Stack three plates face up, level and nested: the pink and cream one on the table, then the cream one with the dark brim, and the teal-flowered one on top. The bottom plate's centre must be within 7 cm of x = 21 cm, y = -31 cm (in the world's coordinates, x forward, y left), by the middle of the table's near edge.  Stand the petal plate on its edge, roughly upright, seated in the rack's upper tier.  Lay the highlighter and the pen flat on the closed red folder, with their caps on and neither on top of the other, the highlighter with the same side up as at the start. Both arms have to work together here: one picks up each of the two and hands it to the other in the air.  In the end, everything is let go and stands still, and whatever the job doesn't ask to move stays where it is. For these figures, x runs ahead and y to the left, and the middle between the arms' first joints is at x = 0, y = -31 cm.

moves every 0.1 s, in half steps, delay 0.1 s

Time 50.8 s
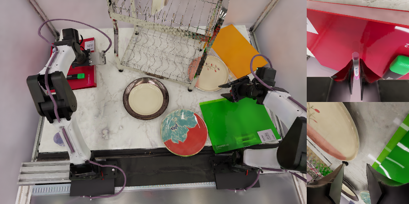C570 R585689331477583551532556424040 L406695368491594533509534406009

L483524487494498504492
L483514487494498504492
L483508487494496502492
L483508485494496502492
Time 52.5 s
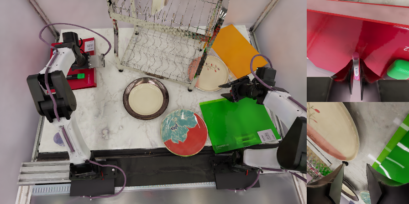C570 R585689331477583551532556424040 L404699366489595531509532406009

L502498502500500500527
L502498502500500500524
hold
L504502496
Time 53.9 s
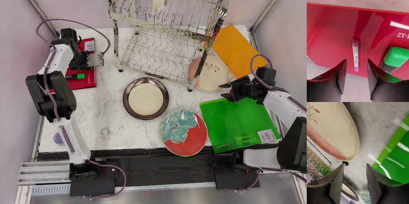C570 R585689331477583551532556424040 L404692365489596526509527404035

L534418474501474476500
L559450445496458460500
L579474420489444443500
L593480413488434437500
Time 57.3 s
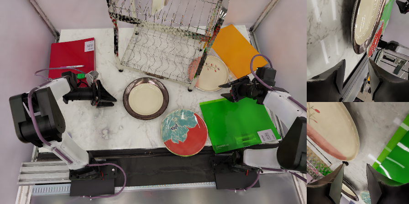C570 R585689331477583551532556424040 L458688314586547519546412513039

L540540500
L548540507
L549536517
L547532523
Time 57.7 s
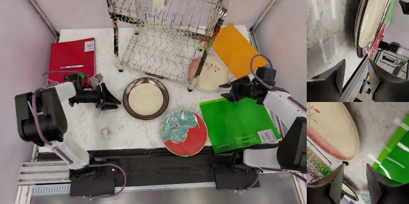C570 R585689331477583551532556424040 L464693312586548518546412515039

L543532522504500500494
L541532520502498500494
L541534518502498500492
L541536516500498502495
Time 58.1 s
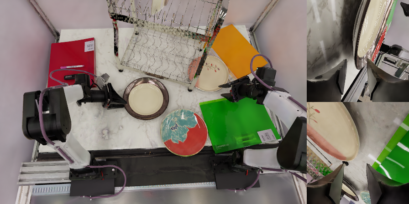C570 R585689331477583551532556424040 L470696314586547519545412513033

L529530516500500502491
L517524515500500502493
L505520510
L504518506
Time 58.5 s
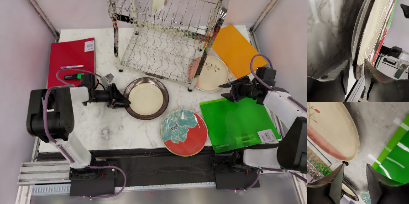C570 R585689331477583551532556424040 L473697316586546520545411513024

L502518504
L502518504
L502516502
L502510502
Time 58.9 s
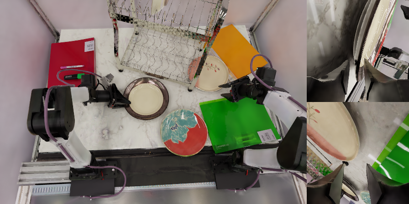C570 R585689331477583551532556424040 L473699316586546519544412514024

L502504504502500504476
L500502504502500504476
L498502504502500504486
L496508502500498508495
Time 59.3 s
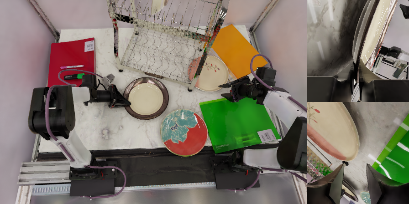C570 R585689331477583551532556424040 L474699316587545519543411513006

L496508502500498508495
L496508502500500506495
L496508502500500506495
L496506502500500506495
L491480489
L485456477498500504495
L482416469
L486378463
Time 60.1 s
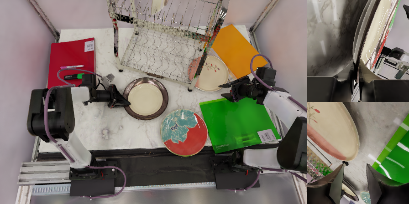C570 R585689331477583551532556424040 L473697314584552518550414514006

L456372465501482488495
L432372470505464480495
L401400476510444473495
L390434468508432470495
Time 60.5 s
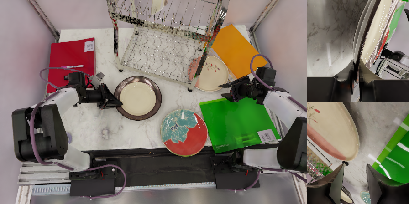C570 R585689331477583551532556424040 L460685311575558533554418521006

L396456466506430466495
L399462474512430469495
L416454491520442473495
L430450500525452477495
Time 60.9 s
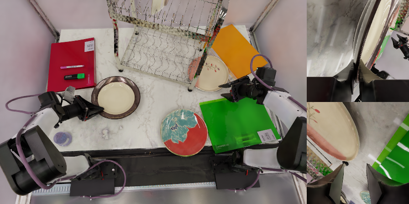C570 R585689331477583551532556424040 L440687304557559557538419545006

L465448510525474479495
L495448510525490477495
L513448513525500479495
L519448511525504479495
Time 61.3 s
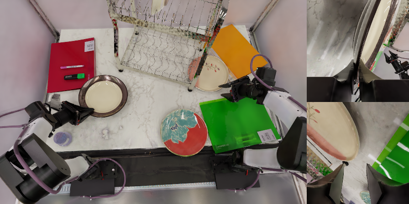C570 R585689331477583551532556424040 L433687304549559565532419549006

L519448511525504479495
L519448513525504479495
L519450511525506479495
L519454511525508479495
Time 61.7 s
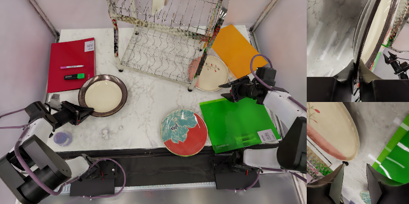C570 R585689331477583551532556424040 L433686304547558566532418549006

L522456509523508479495
L524460507521508479495
L524464505517508481495
L522468503515508483495
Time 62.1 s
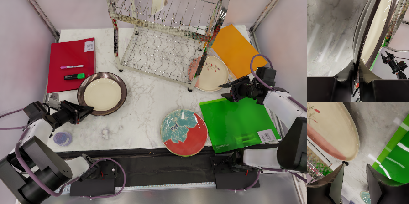C570 R585689331477583551532556424040 L434684305549553569529415545006

L518472503513508487495
L514478501511506489495
L510484501506504492495
L506490500504504494495
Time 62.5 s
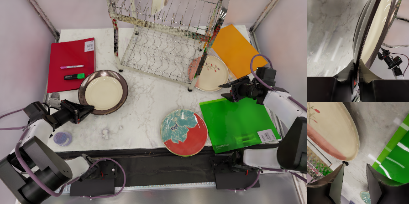C570 R585689331477583551532556424040 L435681305553548570526412540006

L502496500
hold
hold
hold
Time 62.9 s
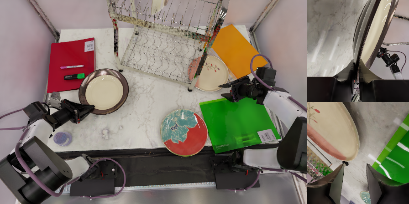C570 R585689331477583551532556424040 L436680305555546570524411539006

hold
L500530498
L502556496494502500495
L502578496494504502495
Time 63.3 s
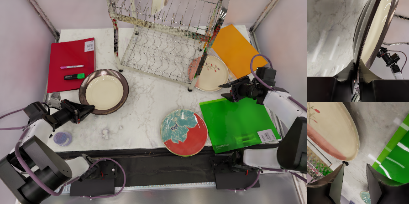C570 R585689331477583551532556424040 L436682305555546570524411539006

L504590492494504502495
L504576494498504506495
L502560498502502508495
L500546502503502510495
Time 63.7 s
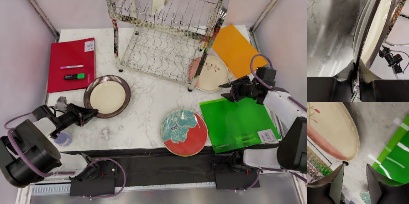C570 R585689331477583551532556424040 L437693304558547567522412543006

L498542502504500508495
L500534498502500506495
L504524496
L504516494500500504514
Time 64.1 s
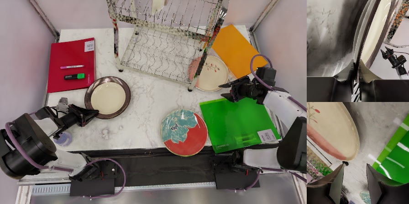C570 R585689331477583551532556424040 L436697305557547568524412541006

L504512494498500504510
L506514492496500504508
L503522490492498506500
L503524490490498507500
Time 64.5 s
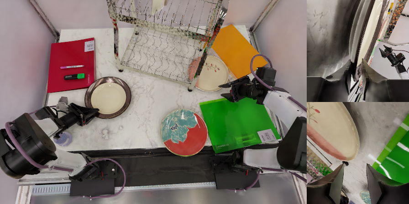C570 R585689331477583551532556424040 L436696305558543569523410537015

L500522492490498507500
L496520494490498507500
L496516496492498506500
L496512496494498506500
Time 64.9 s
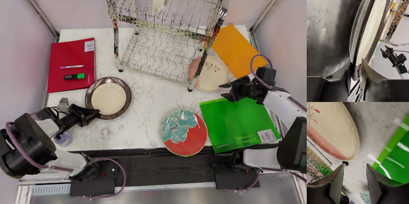C570 R585689331477583551532556424040 L437697305557545569524411538015

L498510498494498504500
L498510498494498504500
L500506498
hold
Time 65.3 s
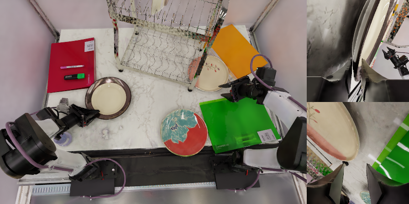C570 R585689331477583551532556424040 L436698304556547568526412540015

hold
hold
hold
hold
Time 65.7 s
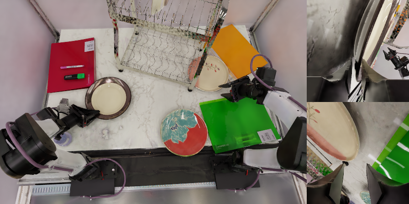C570 R585689331477583551532556424040 L436699304556548568525413541015

L494490492
L489482485
L480472473
L470466468
